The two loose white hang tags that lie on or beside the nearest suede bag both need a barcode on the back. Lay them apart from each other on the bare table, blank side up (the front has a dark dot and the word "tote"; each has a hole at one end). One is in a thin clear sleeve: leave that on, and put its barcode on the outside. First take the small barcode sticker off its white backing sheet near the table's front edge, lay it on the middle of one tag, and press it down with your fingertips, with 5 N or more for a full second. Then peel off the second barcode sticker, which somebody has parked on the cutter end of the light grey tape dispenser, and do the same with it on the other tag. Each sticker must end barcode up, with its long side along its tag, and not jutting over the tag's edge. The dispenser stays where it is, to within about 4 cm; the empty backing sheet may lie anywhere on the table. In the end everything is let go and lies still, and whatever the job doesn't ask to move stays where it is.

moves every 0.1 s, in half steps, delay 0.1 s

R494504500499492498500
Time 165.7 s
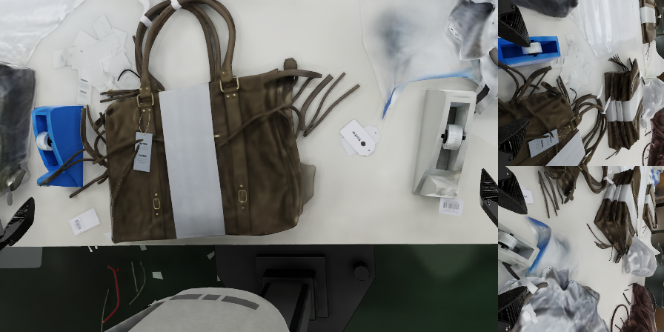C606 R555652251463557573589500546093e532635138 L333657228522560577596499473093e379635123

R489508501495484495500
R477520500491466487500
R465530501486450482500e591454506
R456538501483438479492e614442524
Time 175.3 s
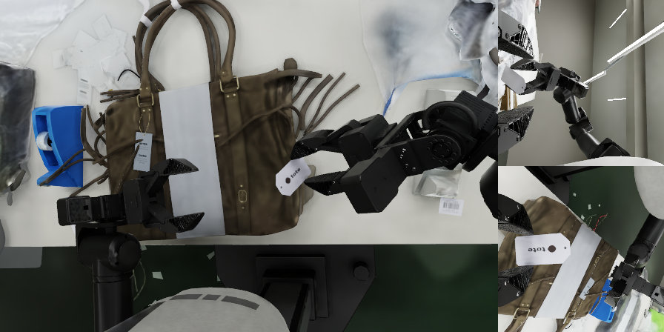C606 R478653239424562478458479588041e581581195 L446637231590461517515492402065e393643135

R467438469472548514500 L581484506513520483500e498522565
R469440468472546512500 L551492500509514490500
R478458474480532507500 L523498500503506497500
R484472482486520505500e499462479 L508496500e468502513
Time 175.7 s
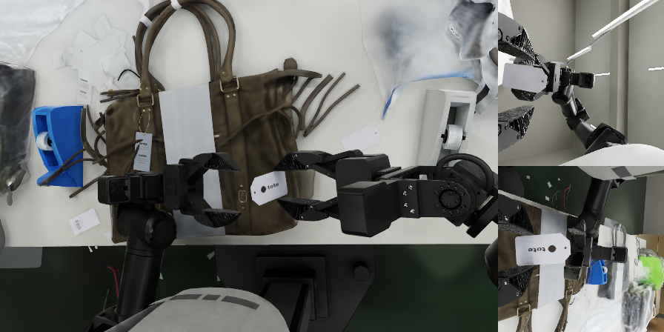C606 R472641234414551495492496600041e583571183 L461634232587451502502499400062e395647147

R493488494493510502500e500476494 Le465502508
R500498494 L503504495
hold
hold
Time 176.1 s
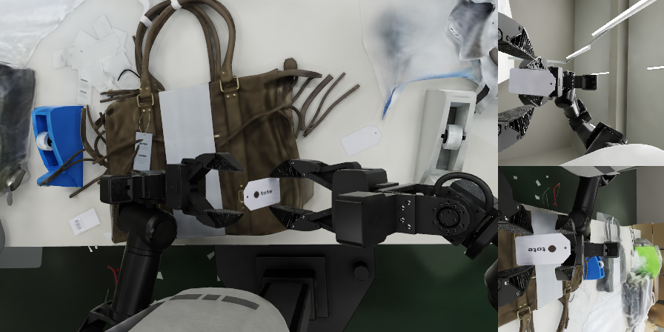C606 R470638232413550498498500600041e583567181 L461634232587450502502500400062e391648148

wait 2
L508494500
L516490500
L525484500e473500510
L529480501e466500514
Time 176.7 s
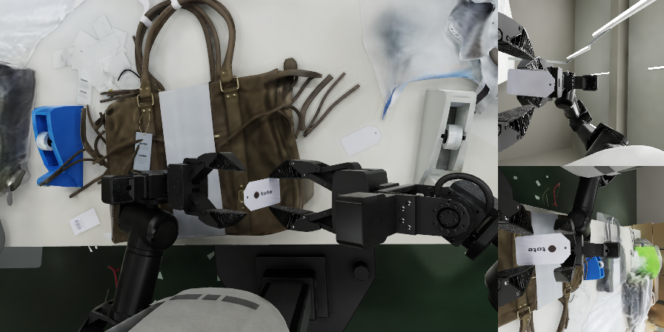C606 R470638232413550498498500600041e583567181 L463633232587450503503499400062e391648148

L524486494
L520488495
L513492499500500500491e468500515
L506494500500500500491e456498518
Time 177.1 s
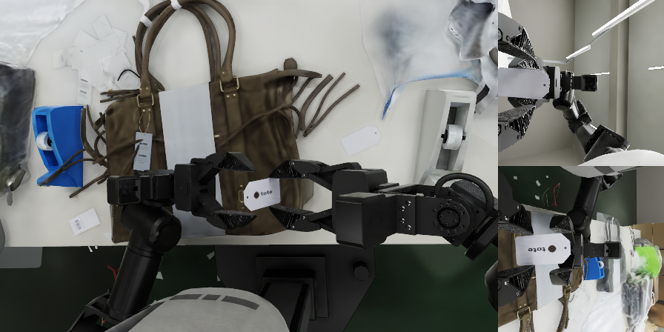C606 R470638232413550498498500600041e583567181 L467630232587451502502500400062e388648150

L504502493501504502476
L503502497500502500480
L502500500500500500487
L500500502500500500495e484498508
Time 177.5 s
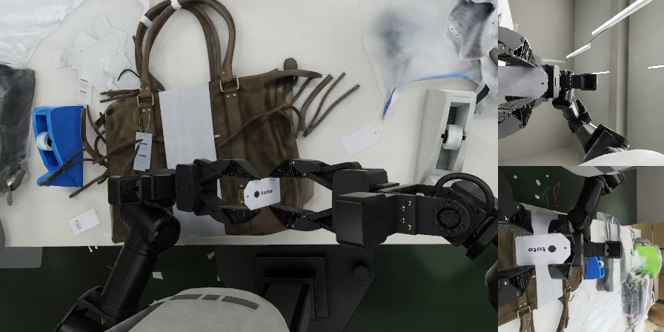C606 R470638232413550498498500600041e583566181 L468629232587451501502500400041e382648152

L500500502498500500495e484498508
L500500500500500500495
L500500500500500500505
hold
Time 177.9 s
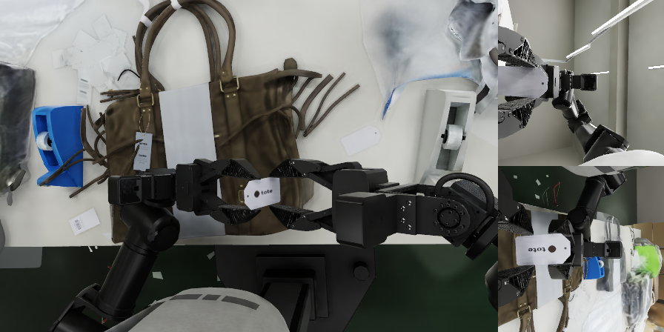C606 R470638232413550499498500600041e583566181 L468629232587450501502500400042e381648153

R500500500500500500514
R500500500500500500512
R502500500500500500509
Le474496512
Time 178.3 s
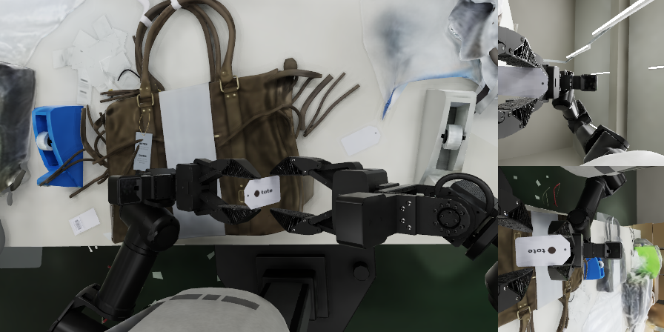C606 R470638232413550498498500600051e583566181 L468630232587451502502500400042e380647153

L486504497503502505500e459494515
L474510489506504510500
L440516485512506517500
L412524480518510527500
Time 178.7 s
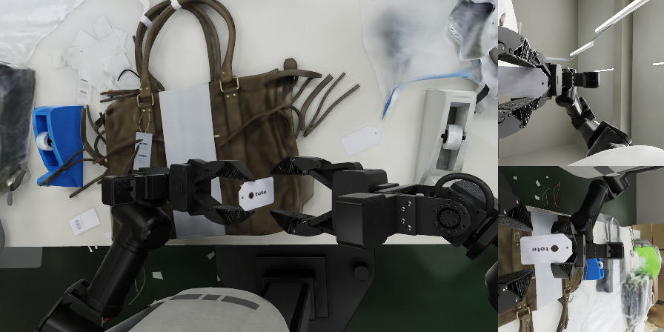C606 R470638232413550498498500600052e583566181 L465631230589455498499503400042e373646155

L389532481520510536500
L380532476521512538500
R515506500505494497500 L374534475523512539500
R528512495508488492500 L376534475526512537500e423446495
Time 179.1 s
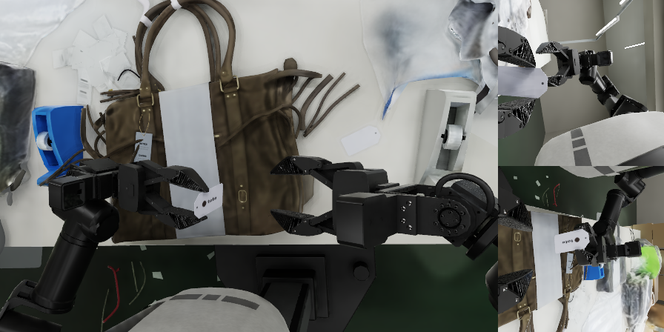C606 R471638232413550498497500600052e583566180 L442638225597479484487516402041e354637155

R558526492515476483500 L376534475524512537500e431442495
R577534488522464477500 L376534477523510539500
R593542492526460471500 L376534477523512539500
R596542489526458471500 L376534475523512539500
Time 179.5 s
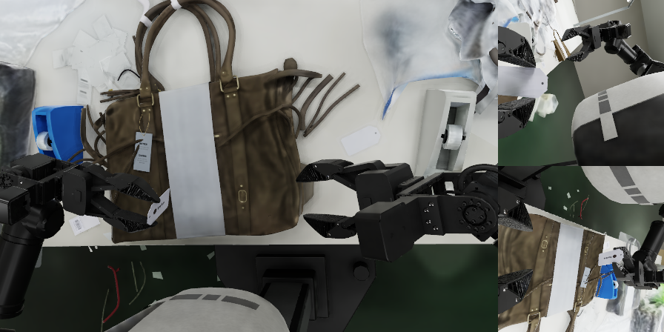C606 R484644229423562487475489596052e583564179 L417645219596510473471528408041e339625155

R597542491528458472500 L378534476523512539500e437418503
R597542491528458472500 L376534475523512539500e441412504
R597540491526458471500 L374536475523514539500
R597540491526458471500 L377534473521514538500
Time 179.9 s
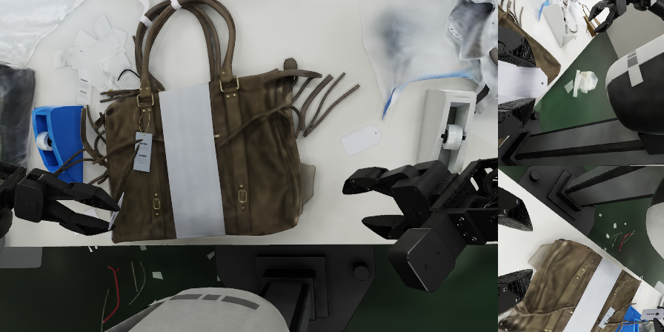C606 R504654225444580478442480579052e583563178 L392653213586541468454533418041e329610154

R595540491527458474500e496478499 L378532476524512537500e473436493
R596540489527458474500e495474497 L376530475524512537500e478440490
R598542487524458471500 L374530475521512538500
R596540487526458471500 L378530476524512537500
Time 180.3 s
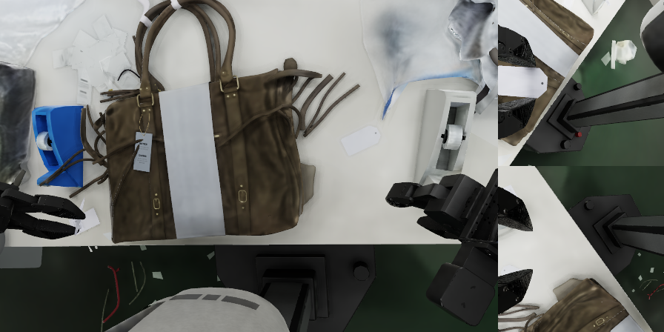C606 R525662223468593482416482552052e582559176 L365660207566568470437530429041e324600152

R594540488526458471500 L382530479524512535500
R590542485525456473500 L382530479524512535500e498480483
R556562489519464480500 L380528476524512535500
R531580491515472483500 L380528476524512535500
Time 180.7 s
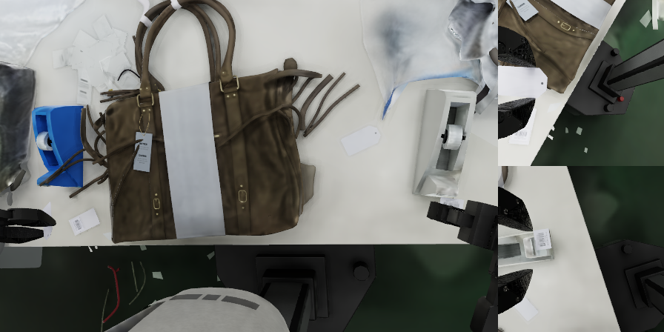C606 R545673221493600494402494521052e581556173 L339668201541588478422521441041e325598147

R502566490508482492500e505516522 L384536477525512533500
R493544488503492497500e503510521 L387540480525512533500
R495520495 L405564484522510528500
R493506494 L405582483522514526500e500466465
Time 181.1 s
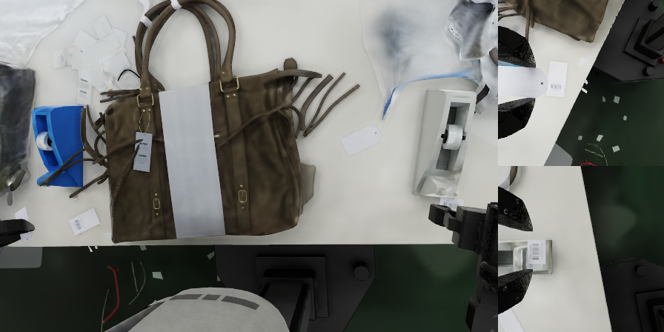C606 R548684220500600500401500510052e582558176 L318676196517598489415509448041e327600143

R496500499 L399614475520516526500e516504463
L396638470520516528500e525520457
L410650473517514521500e518514467
L428652482515512516500e510508486
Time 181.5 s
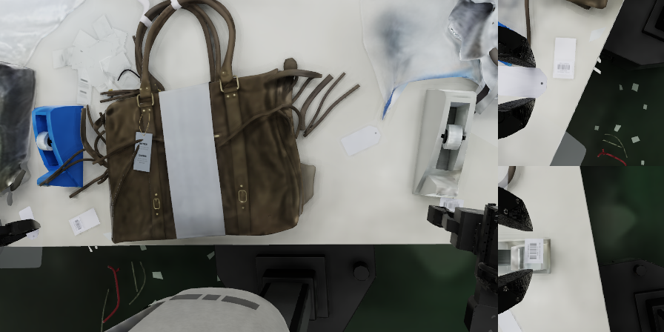C606 R547684220500600500400500510052e582559176 L308690194506600495413503452041e328599139

L456626487510514509500e500502498
L489590487503512503500
L513538489497506497500
L510508500
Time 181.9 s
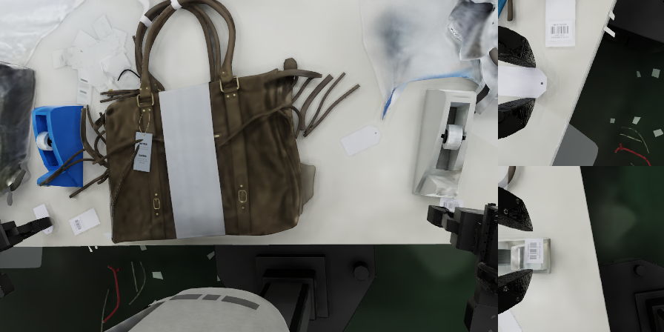C606 R547684220500600500400500510052e582559176 L300710192499600501410499456041e329600138

L505500503
L506500501
L506500501
L506500501
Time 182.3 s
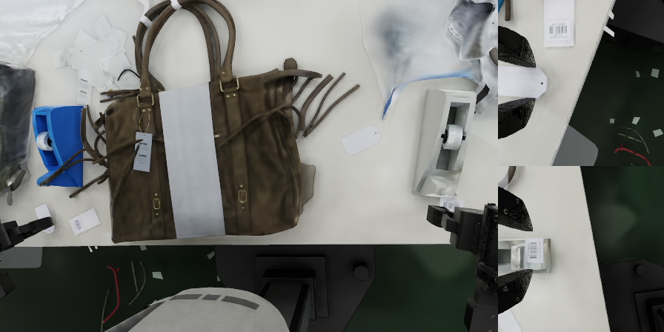C606 R547684220500600500400500510052e582559176 L300710192499600500410500457041e328600138

L506500501
L504500501
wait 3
L502502500
L502506500
L500508500
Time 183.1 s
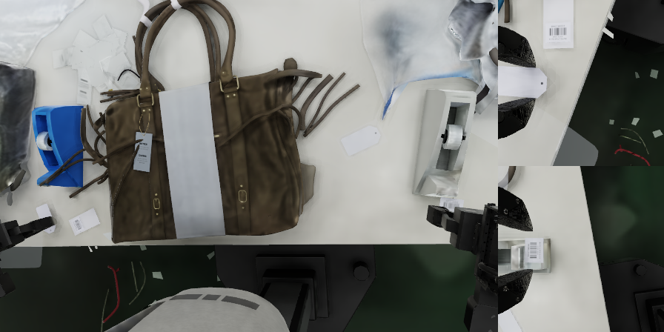C606 R547684220500600500400500510052e582559176 L301711192500600500410500457041e328600139

L498508501
L498504501
L498504501
L498504501
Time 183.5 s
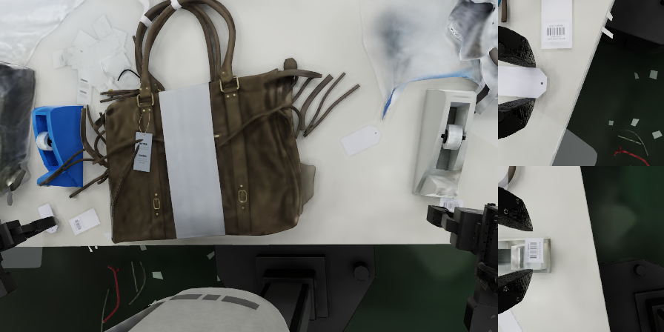C606 R547684220500600500400500510052e582559176 L301712192501600500410501457041e328600139

L498504501e495490503
L498504501e495490505
L497504495
L499506496
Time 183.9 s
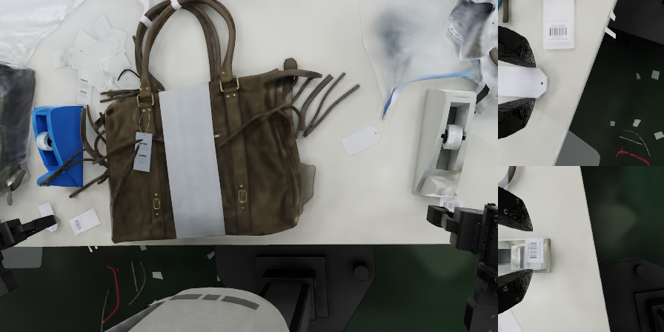C606 R547684220500600500400500510052e582559176 L301713193500600501410501457041e327599140

L499504498
L498504500
L498504501
L498504501
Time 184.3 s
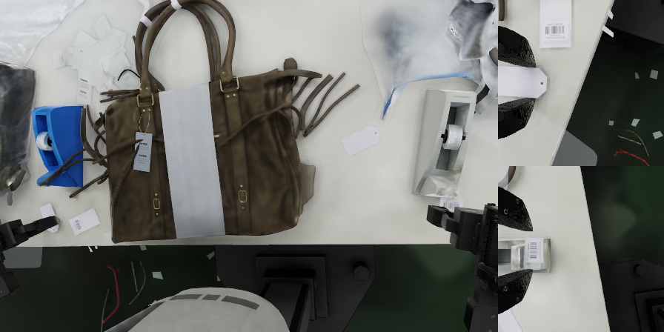C606 R547684220500600500400500510052e582559176 L301713192500600500410500457041e327599140

L500500500
hold
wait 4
L498500501500500500514
L500498502500500500511
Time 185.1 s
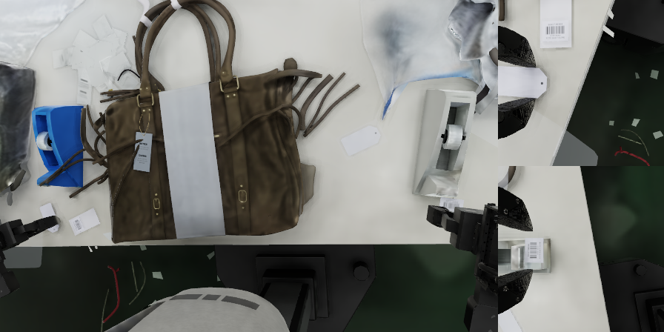C606 R547684220500600500400500510052e582559176 L301713192500600500410500457042e327599140

L500498502500500500508
hold
hold
hold
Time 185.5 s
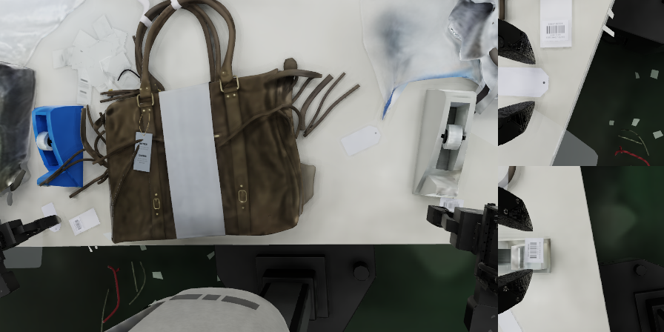C606 R547684220500600500400500510052e582559176 L301713192500600500410500457051e328599140

L500488500
L500474500
L531474501500498500493
L564480500500498500493
L585494499500498498491
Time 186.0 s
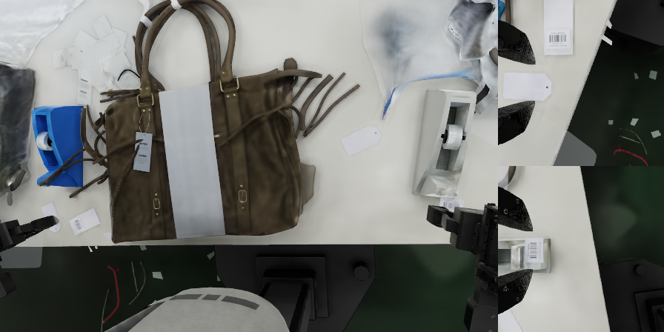C606 R547684220500600500400500510052e582559176 L305709192500600499410499456049e329599137

L586502503502498500494e518508467
L567506502502500500495e509498480
L545506493
L522504495
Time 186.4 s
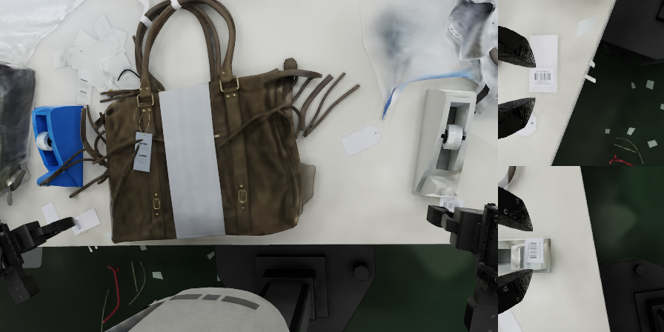C606 R547684220500600500400500510052e582559176 L320709193499600500410499456041e332601132

L509502498
hold
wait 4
L500504498
L500508498
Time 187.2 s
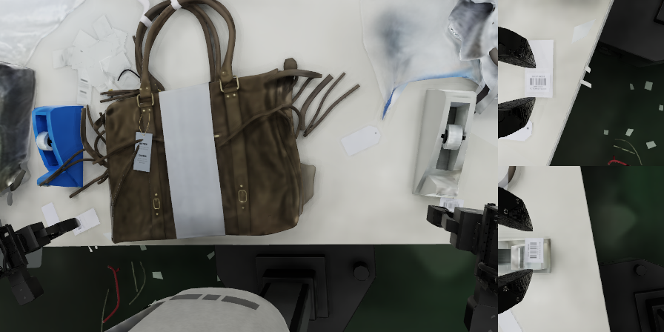C606 R547684220500600500400500510052e582559176 L321709193499600500410500456040e333602131

L500508498
L500506498
L500506500
L500506500
